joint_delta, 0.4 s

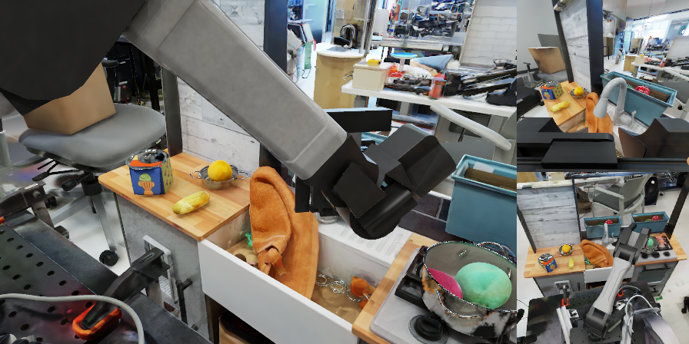R joints -34 156 113 -8 -76 -50, 543 -181 313, 67 72 -18, 73 -68 -1, 59. Camera 117 -406 599, 68 56 -47, 64 -77 0

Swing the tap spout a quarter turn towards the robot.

done
